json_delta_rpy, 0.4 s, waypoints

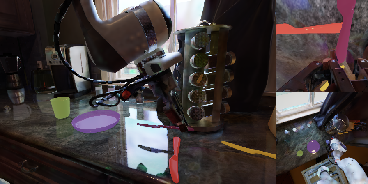R 373 -345 56, 8 -44 -89, 99 10 4, 19. Camera -36 -393 252, 88 41 -23, 42 -91 -3

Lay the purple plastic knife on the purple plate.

{"arm": {"position": {"x": 27.2, "y": 179.3, "z": 21.4}, "rotation": {"roll": -3.1, "pitch": -1.8, "yaw": -5.2}, "grip": 0.00}}
